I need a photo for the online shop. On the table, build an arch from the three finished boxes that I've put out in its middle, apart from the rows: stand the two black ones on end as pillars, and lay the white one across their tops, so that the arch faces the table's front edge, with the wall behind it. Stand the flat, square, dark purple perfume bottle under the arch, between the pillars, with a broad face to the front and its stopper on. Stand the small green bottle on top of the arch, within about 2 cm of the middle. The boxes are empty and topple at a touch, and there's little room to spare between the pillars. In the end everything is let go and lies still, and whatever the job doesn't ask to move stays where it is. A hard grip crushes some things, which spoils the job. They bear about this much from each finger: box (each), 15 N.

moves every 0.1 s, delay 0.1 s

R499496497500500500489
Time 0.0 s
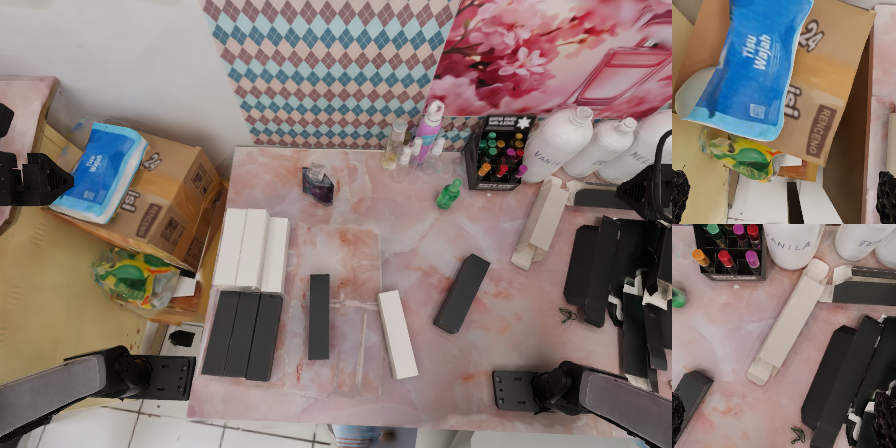C569 R614609303500589546600502498094 L389608311498590544600503498094

R497492494500499500489
R484491488501497500494
R471491482501496500500
R449496478502492499500
R437503473502491500500
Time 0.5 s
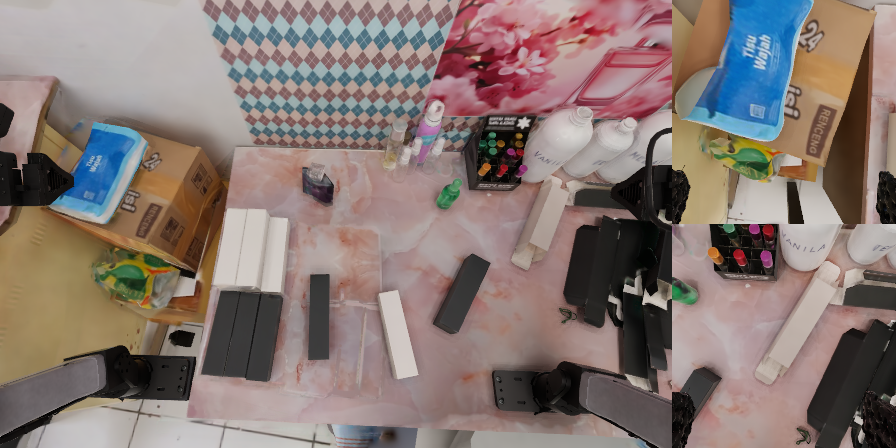C569 R608608302497588547600502504084 L389608311498590544600503498094

R431512477502489500500
R433515488504490500500
R434516501506489500500
R434515510509488501500
R434514517510486503500
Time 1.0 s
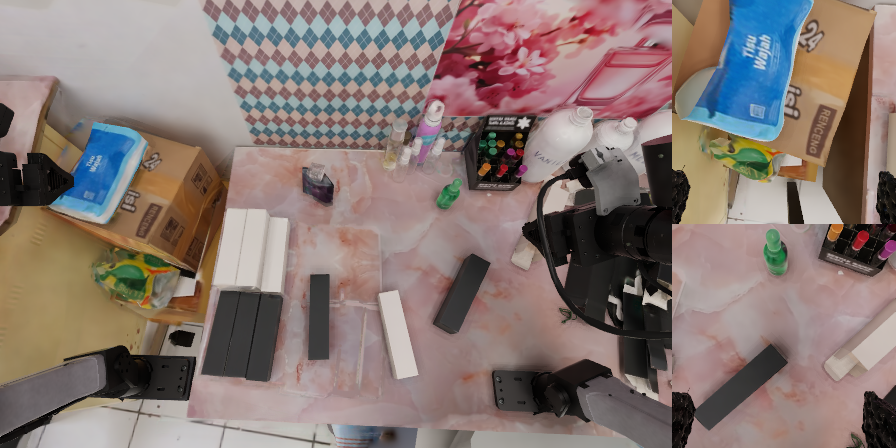C569 R576615294484589543595502532084 L389608311498590544600503498094

R432515523510484503500
R429517530510481504500
R427517533510479505500
R426516536510476506500
R423515536510474507500
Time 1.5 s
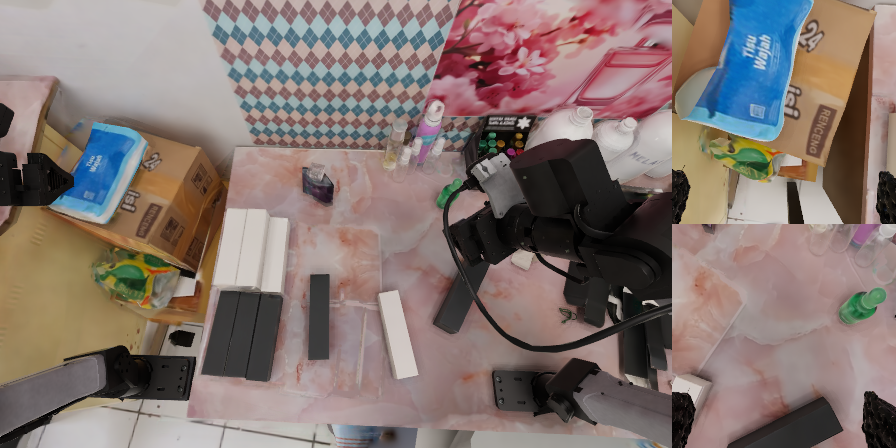C569 R547626302470585542582500558084 L389608311498590544600503498094

R422515537509472508500
R420511539509471509500
R420505545510472510500
R419501548511473511500
R424502548510475510500
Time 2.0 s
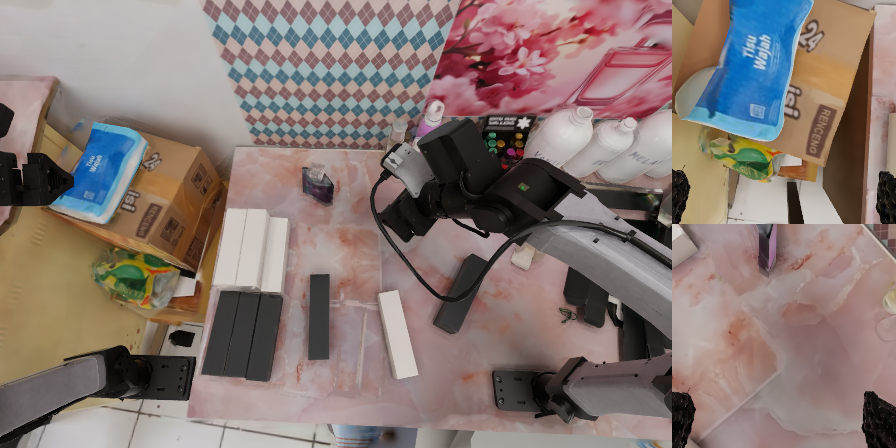C569 R523639316457584534563501578084 L389608311498590544600503498094

R429505546508477509500
R442505540506482508500
R453505533505486507500
R469503522504490505500
R477501514503493504500
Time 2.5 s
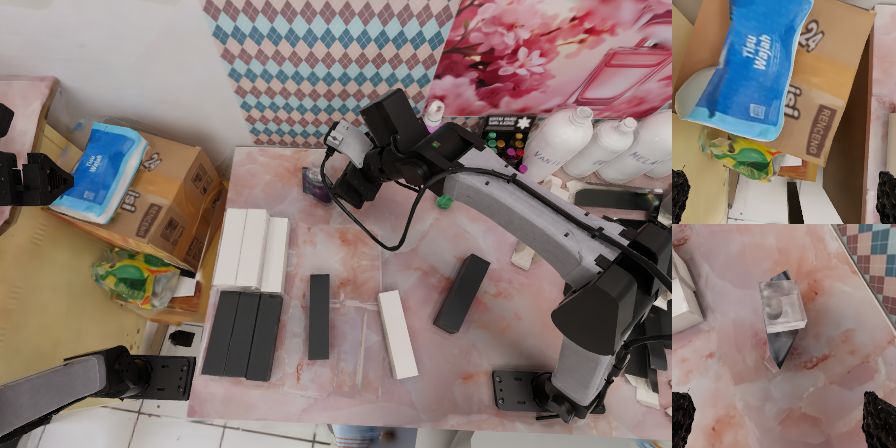C569 R501646333445579528546500589084 L389608311498590544600503498094

R485498507502495503500
R489495504502497503500
R492495503502497503500
R493495503502498503500
R493495503501498503500
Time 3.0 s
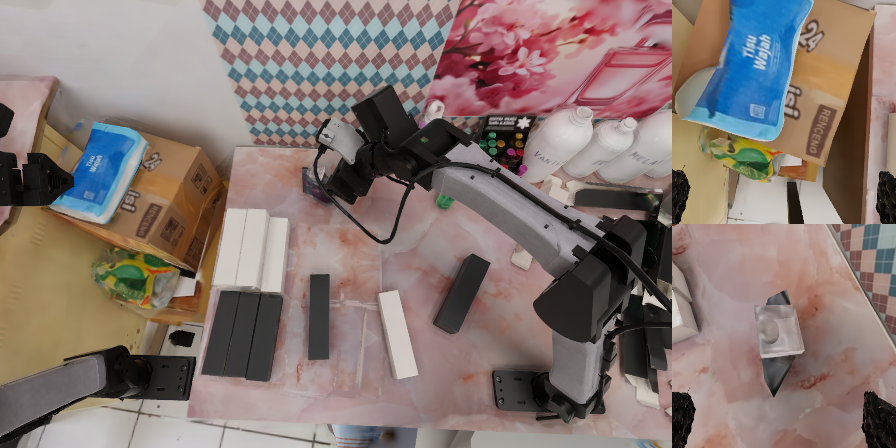C569 R498647335444578527543500590084 L389608311498590544600503498094

R493495503501498503500
R494496503501498503500
R495497502
R497498501
R498499501
hold
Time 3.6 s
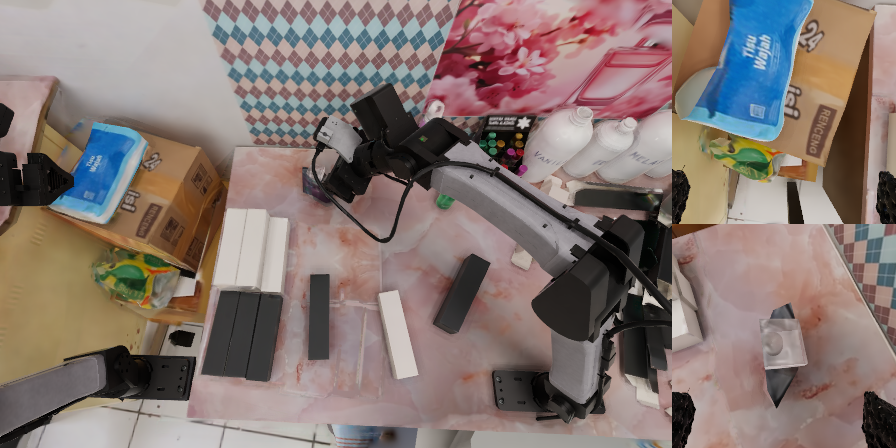C569 R496646335441577526541500591084 L389608311498590544600503498094

hold
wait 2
R499505501500499499495
R496510502500498499495
R492520503500497499494
R489528504500497499494
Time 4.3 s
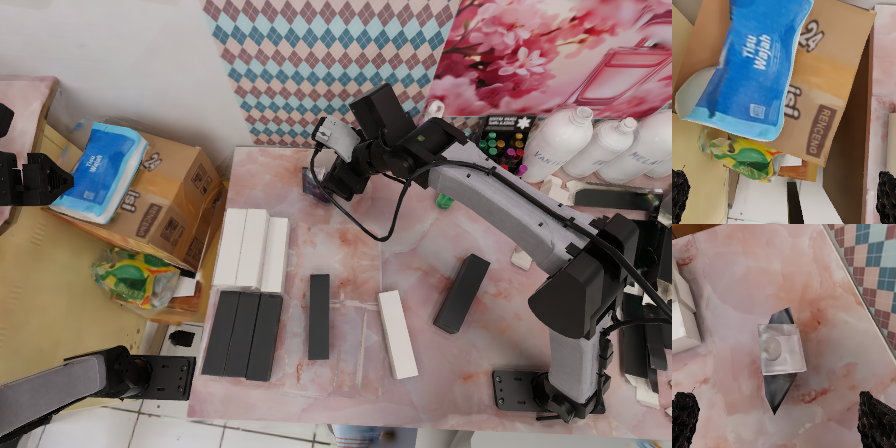C569 R495647336441576526540500592079 L389608311498590544600503498094

R486531504500497500494
R483532503500498500494
R482527501501498501494
R481524499501498501494
R483517498501499501494
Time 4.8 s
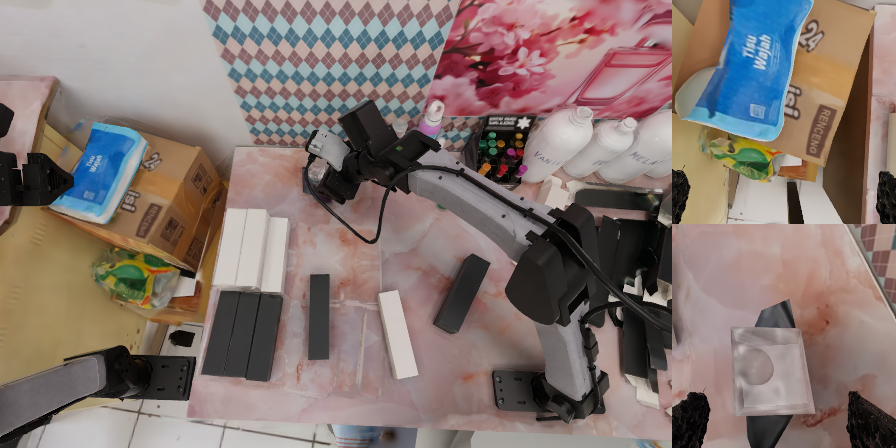C569 R491660339441577524538500592069 L389608311498590544600503498094

R486514498501500501494
R491509502500500501494
R495505505500501501494
R497502504500501500494
R500502502500501500494
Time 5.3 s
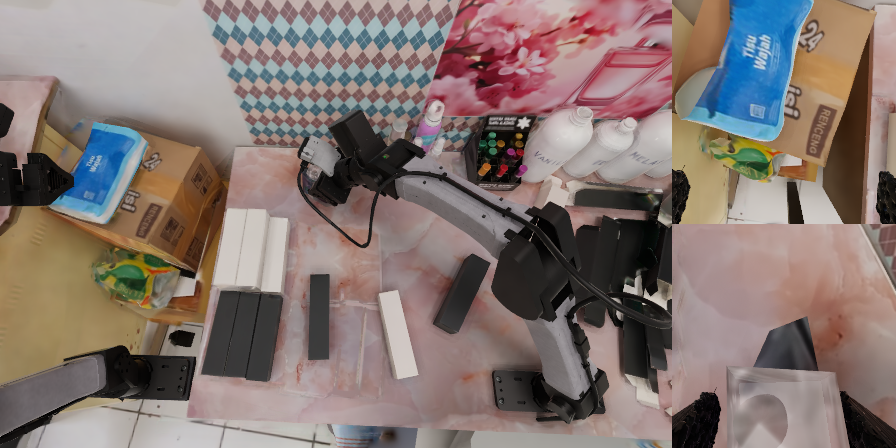C569 R487665339440576524537499593057 L389608311498590544600503498094

R501501501499501500494
R501502500499501500494
R501502500499501500494
R501502499499501500494
R501502499499501500494
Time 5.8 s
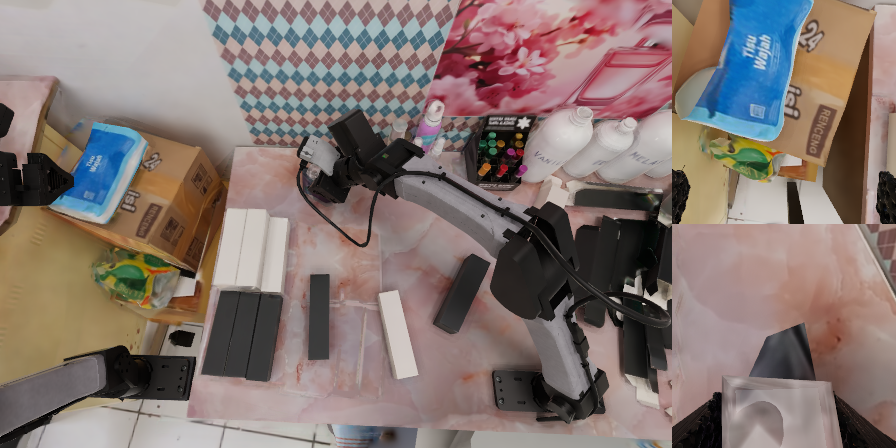C569 R487664340440576524537499593048 L389608311498590544600503498094

R501502499499501499494
R501502499499501499494
R501502499499501499494
R501502500499501499494
R501502500499501499494
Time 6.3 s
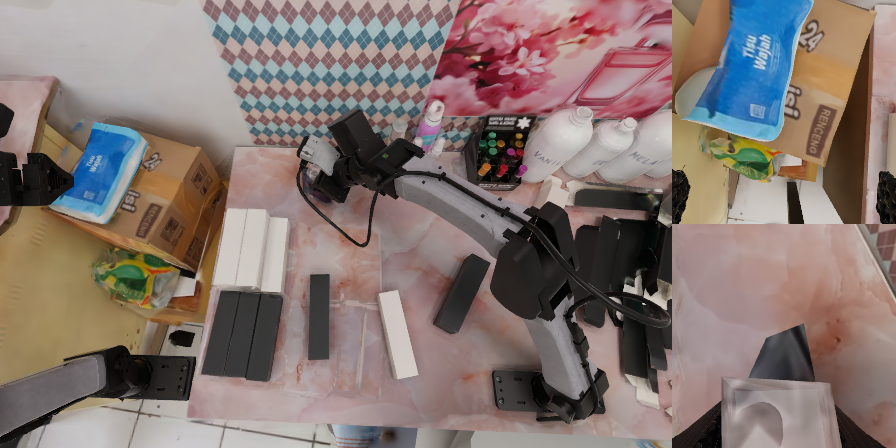C569 R487664340440576524537499593037 L389608311498590544600503498094

R501502500499501499494
R501501500499501500494
R501500500500500500494
R501500499500500500494
R501500499500500499494
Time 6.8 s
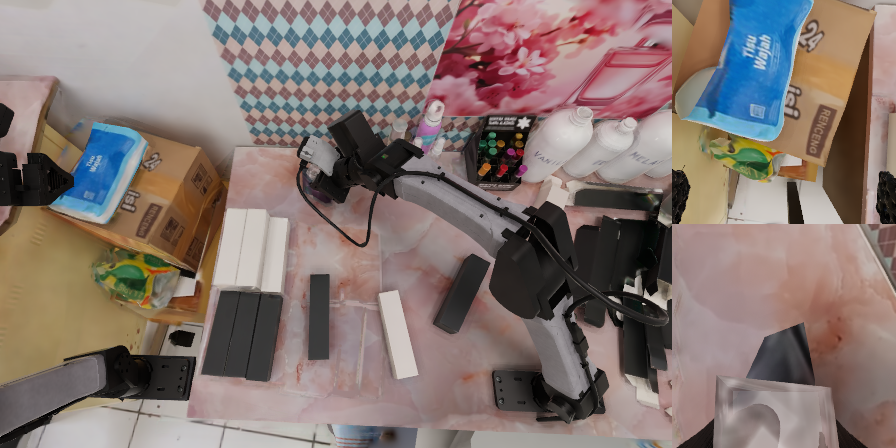C569 R487665340440576524537500593028 L389608311498590544600503498094

R501500500500500499495
R502500500500500499495
R501499500500500499507
R503494499
R504488498
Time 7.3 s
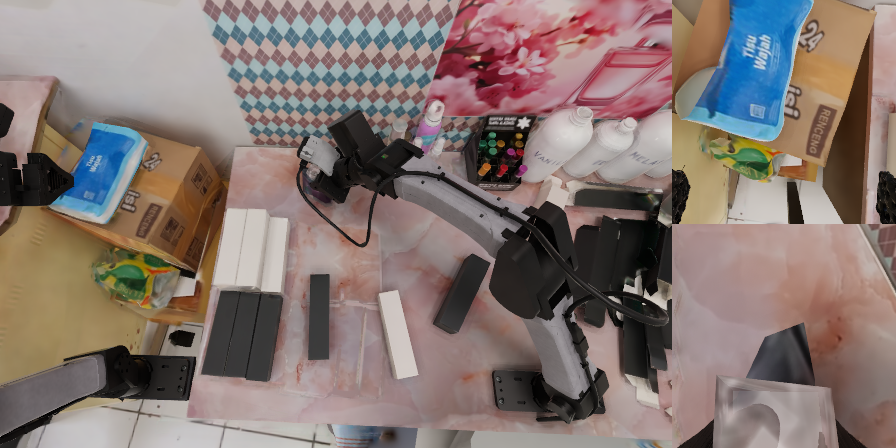C569 R487665340440577524537500593028 L389608311498590544600503498094

R507473497
R510458495501499500500
R510446486502497501500
R507435477504495503500
R507429458506492505500
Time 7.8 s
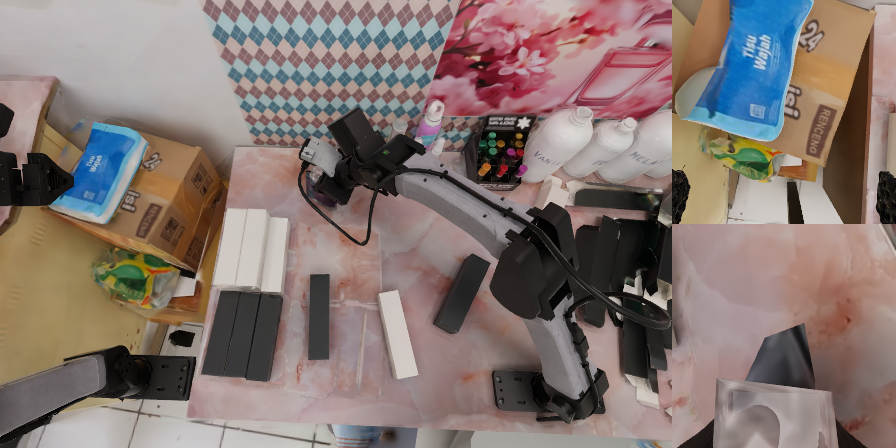C569 R490664336444581519537504593028 L389608311498590544600503498094

R506425443508488507500
R510435428509484508500
R510445423509481509500
R523460430508479510500
R533468443509479511500
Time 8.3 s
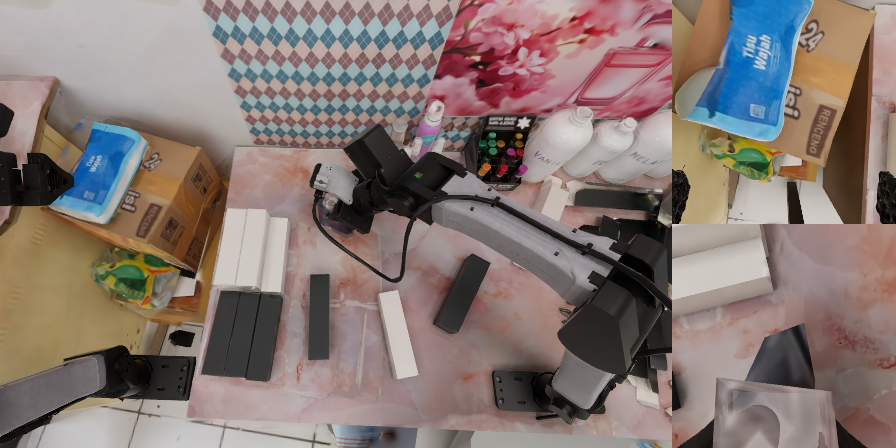C569 R499652309445583510524504597028 L389608311498590544600503498094

R544475460510479512500
R552479473510479513500
R554488491510480513500
R552497499511481513500
R535506500510482512500
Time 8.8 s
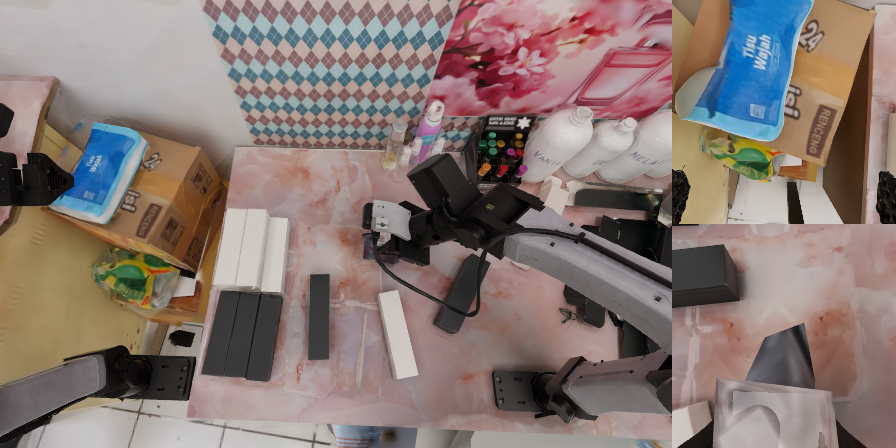C569 R521654299442582502509504600028 L389608311498590544600503498094

R520511497510484511500
R503504497510486512500
R493499497510488512500
R489492499508491511500
R490489499507493510500
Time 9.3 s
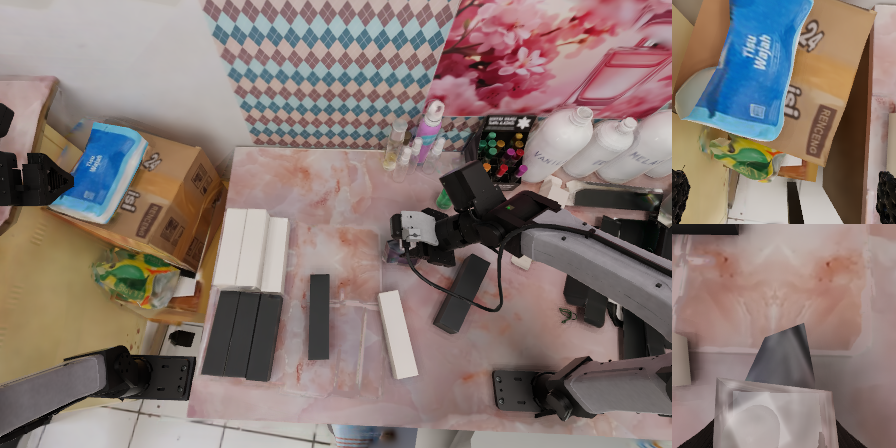C569 R531663299440580499498500600028 L389608311498590544600503498094

R491489498505495509500
R492489497504495508500
R493490496503495508500
R493490495503495508500
R494490496502496507500
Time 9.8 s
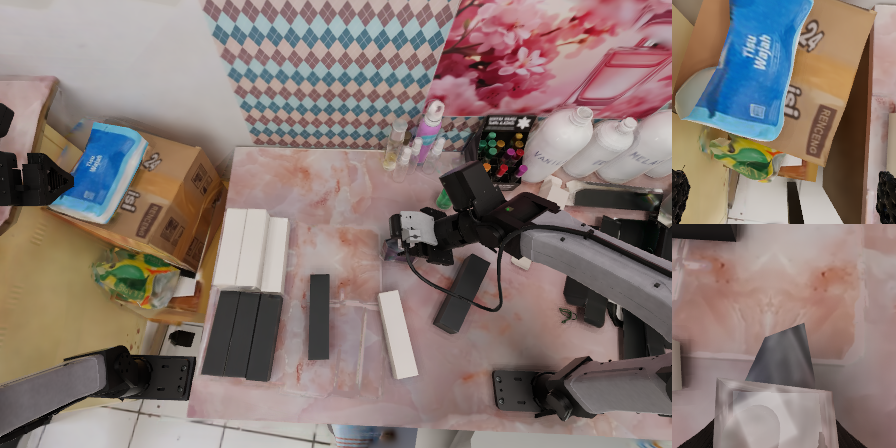C569 R530663300438578500496497600028 L389608311498590544600503498094

R496490498502498505500
R497489500503499504500
R499491501503500503500
R500494500
hold
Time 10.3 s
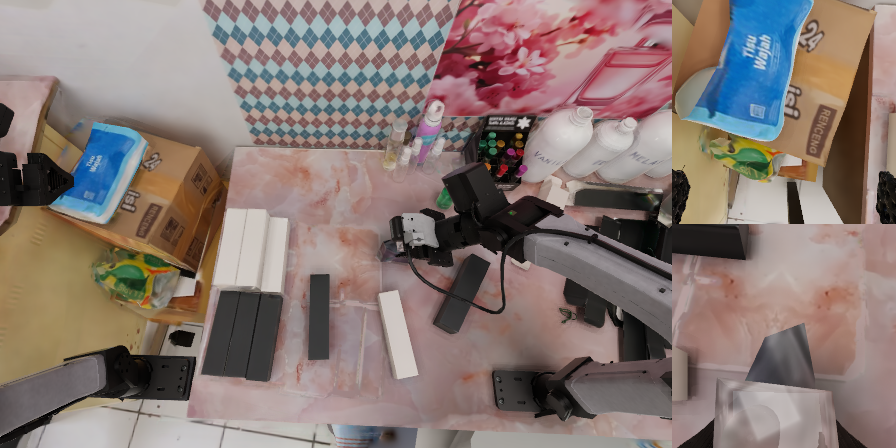C569 R529660299434575499493495600028 L389608311498590544600503498094

hold
R501502500
R501502500
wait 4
R501503501499500499500
R501506501498500498500
R501508500497500498500
R501511500496500497500
R502513500496500497500
R502515500495500497500
R502516499495500497500
R502517499495500496500
R501516499495500497500
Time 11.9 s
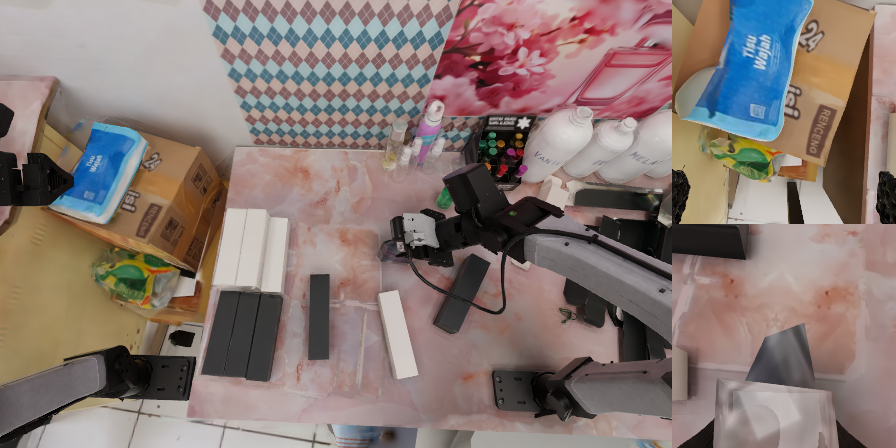C569 R529661299434575499493495600028 L389608311498590544600503498094

R501516499495500497500
R501515498495500497500
R501513499496500497500
R501512499496500497500
R501512499496500497500
R501512499496500497500
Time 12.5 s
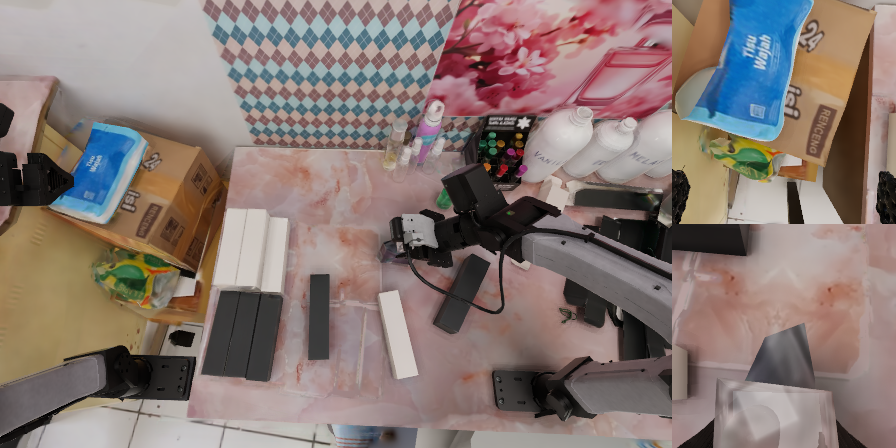C569 R529662299434575498493496600028 L389608311498590544600503498094

R501510499497500498500
R501505500
R500500500
hold
R500500500499500499540
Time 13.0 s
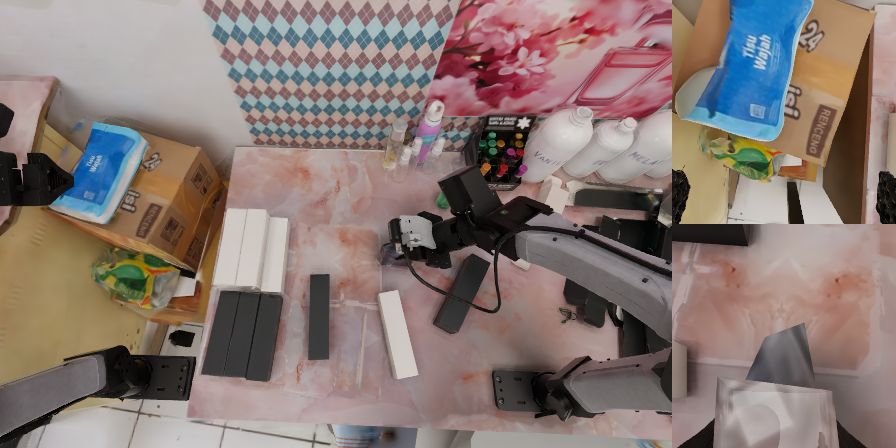C569 R529665298435576496493499600028 L389608311498590544600503498094

R500500500499500499540
R501500499499500499538
R502502498498500499517
R502498497498500498509
R502492497
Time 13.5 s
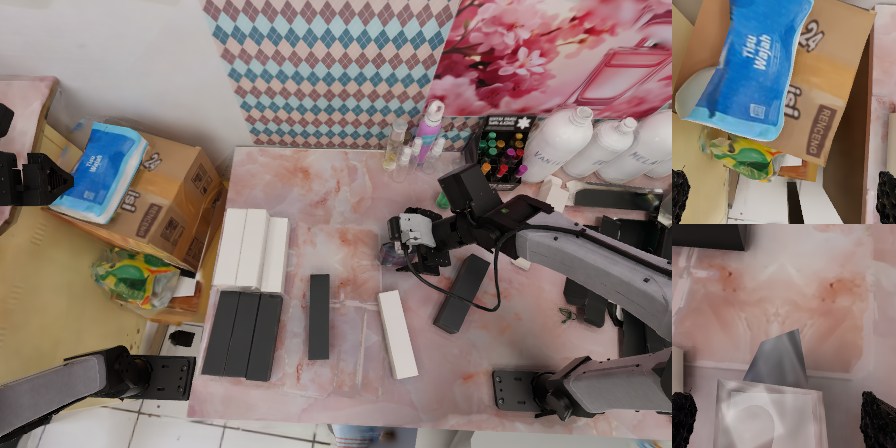C569 R529664299435576497493498600082 L389608311498590544600503498094

R502476498
R502462497
R503453496
R504449494
R509452488501496495500
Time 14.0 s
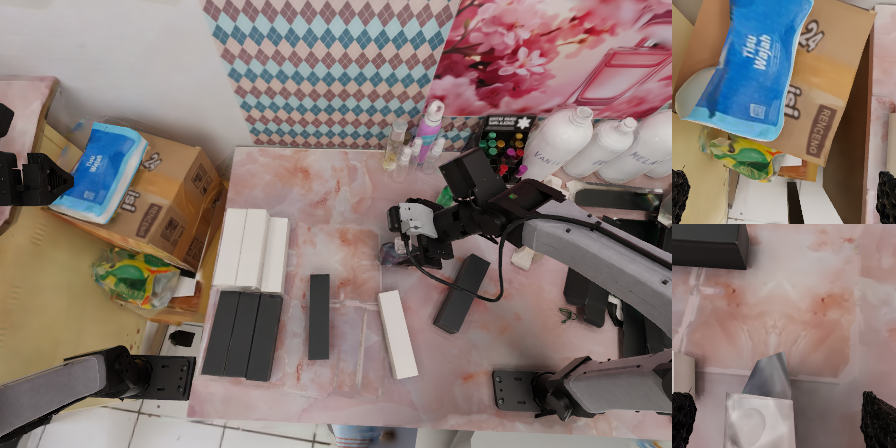C569 R528655300436576496493500600083 L389608311498590544600503498094

R514456483501493490500
R524466472502487480500
R534475463503482472500
R540490455505477465500
R545503451507474461500
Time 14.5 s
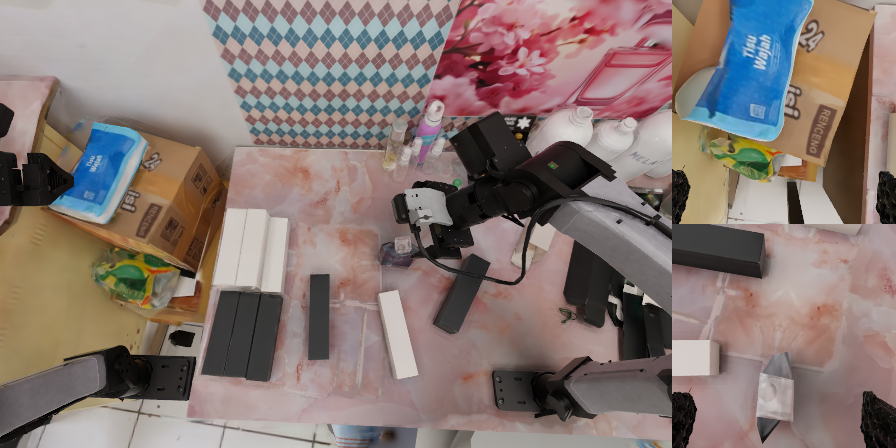C569 R530637297446584494482496598083 L389608311498590544600503498094

R547514454510473459500
R549517460513473459500
R547516468518473461500
R548517472521473463500
R549521474524473464500
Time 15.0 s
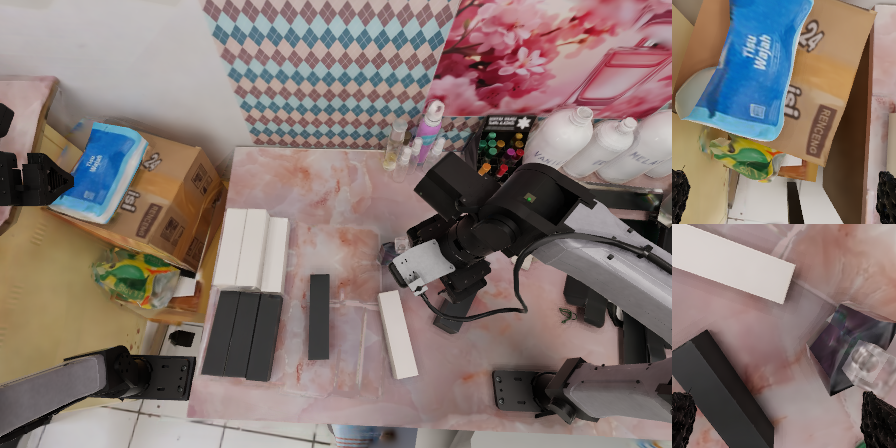C569 R539643282487599494449498586083 L389608311498590544600503498094

R548522479527473466500
R544525486529475470500
R538526493531476474500
R530525501529480481500
R524524506527484486500
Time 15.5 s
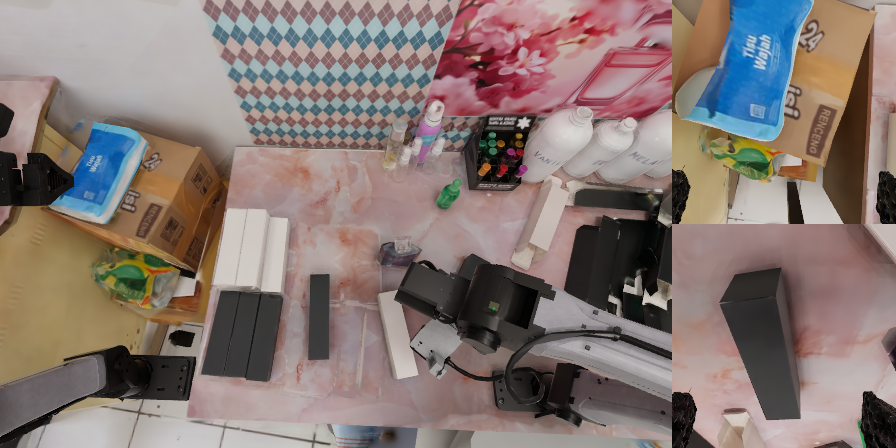C569 R552655268522596520422505562083 L389608311498590544600503498094

R516517512522490493500
R511511515518494497500
R506502515514497500500
R506497511511498500500
R507494508509498499500
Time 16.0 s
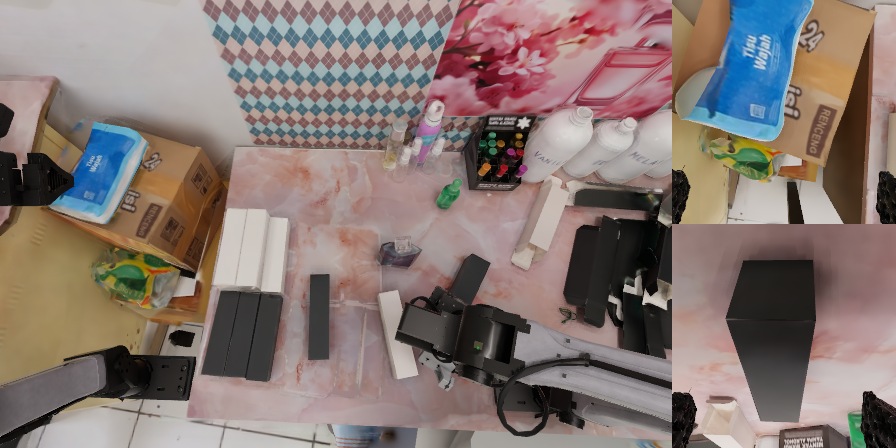C569 R555664269526589536416503554083 L389608311498590544600503498094

R509494506508498498500
R510495506508499497500
R510495505507499497500
R509496505506499498500
R506497504505500498500
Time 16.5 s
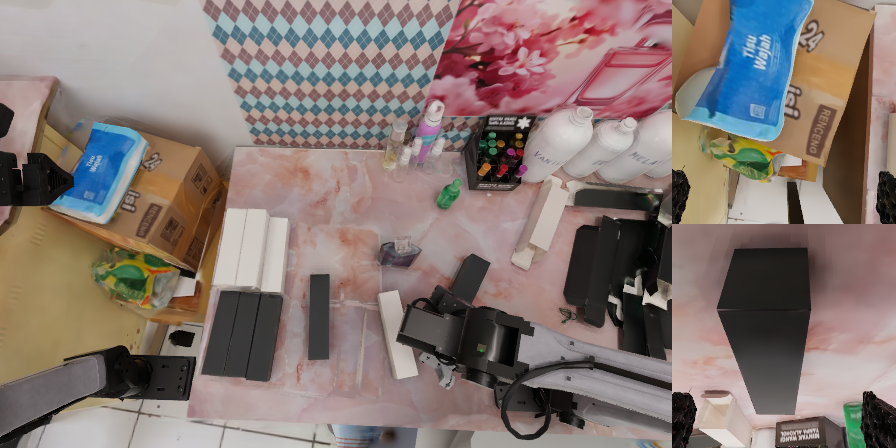C569 R556663270526588540415501553083 L389608311498590544600503498094

R504498502503500499500
hold
hold
hold
hold
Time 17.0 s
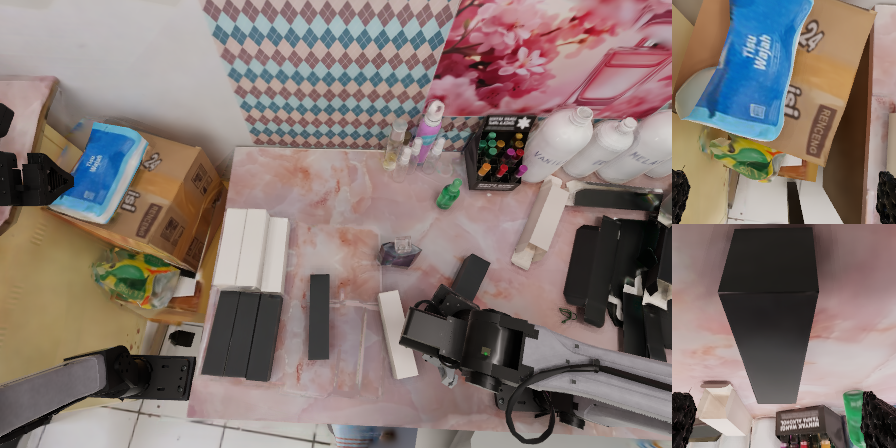C569 R557662271527586544415500553083 L389608311498590544600503498094

hold
R500505503499500500495
R499510506499500500495
R500520511499500500495
R500529515500499500495
R502533515499499499495
R501534515499498499495
